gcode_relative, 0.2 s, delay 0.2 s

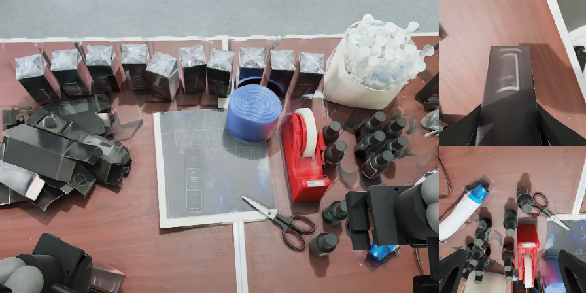R 312 -180 222, 1 0 -100, -1 100 0, 89. L 268 247 93, 6 -22 -97, -90 42 -15, 44. Camera 228 63 745, 36 -5 -93, -3 -100 4

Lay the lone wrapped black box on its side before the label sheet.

T2 G91 G1 X2.2 Y-17.4 Z-5.2 A-7.0 B3.2 C2.9 S0.0
